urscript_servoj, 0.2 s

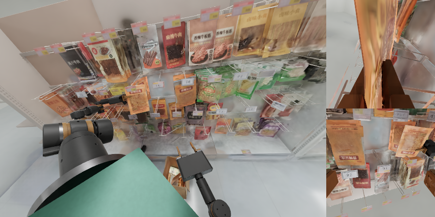R joints 111 -126 43 59 76 -9 -93, 378 270 799, 45 89 5, -89 45 -1, 72. L joints -69 -25 75 -38 2 -104 97, 380 817 922, 76 -65 6, 62 69 -36, 4. Base. Head 49 43. Camera 126 40 1356, 45 64 -62, 73 -66 -16
servoj([1.9298, -2.1961, 0.7577, 1.0301, 1.3292, -0.1595, -1.6146]) # right
rq_move(1) # right
servoj([-1.2038, -0.4365, 1.3053, -0.6562, 0.0264, -1.8119, 1.6996]) # left
rq_move(240) # left
set_base([0.000, 0.000, 0.0000])
set_head([0.8513, 0.7506])

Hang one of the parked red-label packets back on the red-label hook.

servoj([-1.2710, -0.4312, 1.4097, -0.5835, 0.0087, -1.9234, 1.7153]) # left
rq_move(252) # left
set_head([0.8494, 0.7517])
